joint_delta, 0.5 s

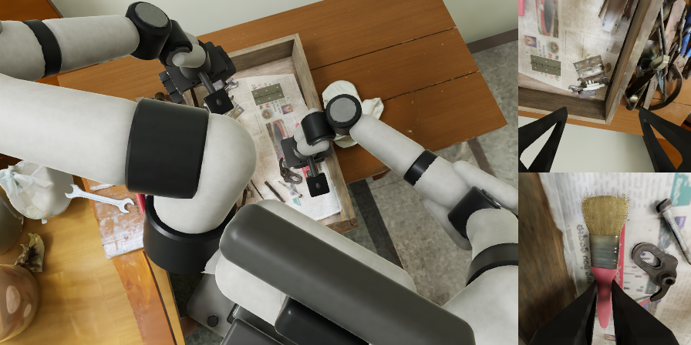R joints -38 8 -77 -90 -69 -56 -81, 275 87 22, 12 -12 -99, -69 71 -17, 17. L joints -55 106 -76 -128 -23 -11 -52, 250 343 176, 1 1 -100, -87 49 0, 89. Camera -19 54 912, 22 13 -97, 49 -87 0

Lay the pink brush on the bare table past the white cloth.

R450516500453594510449483
